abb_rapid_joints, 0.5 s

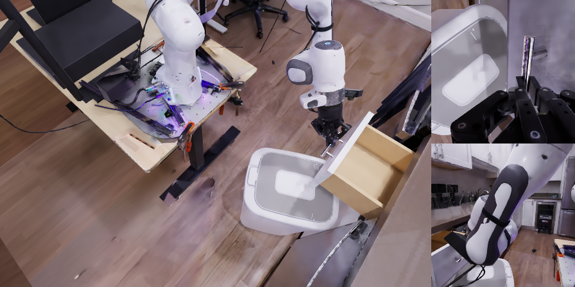R joints 71 41 -39 -133 51 187 85, 573 156 -118, 53 -19 -83, 84 0 54, 12. Camera 516 -398 626, -30 34 -89, 75 66 0
MoveAbsJ [70.7,40.9,-39.4,-132.6,51.2,186.6,85.4], vmax, fine, tool0;
g_MoveTo 12.4;

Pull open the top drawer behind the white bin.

MoveAbsJ [75.1,34.6,-38.8,-141.8,52.7,189.6,85.1], vmax, fine, tool0;
g_MoveTo 0.0;
